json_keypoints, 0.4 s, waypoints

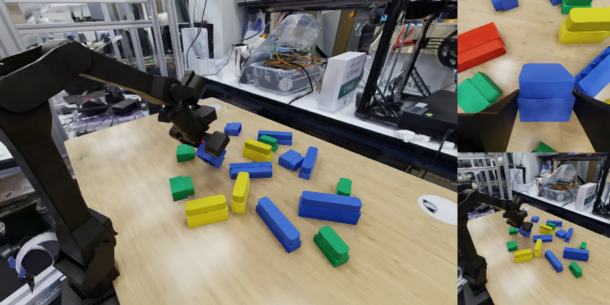R 343 179 71, 47 15 -87, 32 -95 0, 60. Camera 110 -314 414, 44 71 -55, 84 -55 -4
{"arm": {"points": [286.8, 160.2, 175.7, 330.0, 216.5, 71.0, 355.4, 140.9, 71.2]}}

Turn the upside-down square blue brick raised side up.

{"arm": {"points": [275.9, 153.9, 133.5, 358.8, 219.8, 65.8, 382.0, 149.2, 66.4]}}
